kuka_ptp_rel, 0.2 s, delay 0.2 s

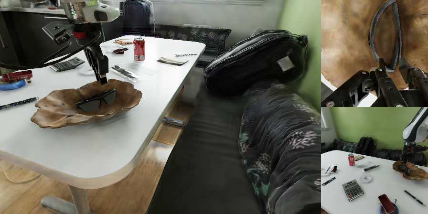R joints 30 25 -29 -129 33 157 -14, 569 -22 98, 13 -1 -99, 22 98 2, 29. Camera 274 -522 328, 66 56 -51, 66 -75 4

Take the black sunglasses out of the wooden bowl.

PTP_REL {A1 -0.67, A2 0.48, A3 0.29, A4 0.20, A5 -0.45, A6 0.04, A7 -0.82}
GRIP(29.4)
